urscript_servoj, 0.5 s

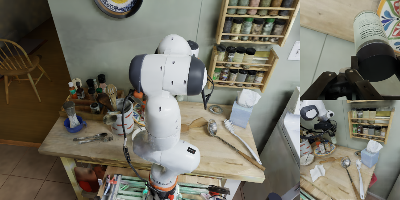R joints -15 -13 8 -143 18 150 -40, 532 -45 230, 35 8 -93, -32 95 -4, 50. Camera -499 -13 979, 76 11 -64, 14 -99 0
servoj([-0.2532, -0.2252, 0.1451, -2.4903, 0.3062, 2.6162, -0.6973])
rq_move(111)

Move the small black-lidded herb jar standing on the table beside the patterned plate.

servoj([-0.3038, 0.0160, 0.2020, -2.5523, 0.3178, 2.9687, -0.4508])
rq_move(230)
